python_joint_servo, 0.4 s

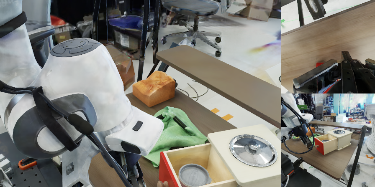R joints 1 20 -14 -155 -13 191 20, 447 -98 58, 25 -9 -96, 32 95 -1, 0. Camera 235 -422 546, 46 70 -54, 84 -55 0
arm.servo_j([0.011, 0.345, -0.253, -2.700, -0.233, 3.329, 0.351])
arm.gripper.move(0.000)

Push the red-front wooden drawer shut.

arm.servo_j([-0.075, 0.424, -0.188, -2.568, -0.260, 3.307, 0.360])
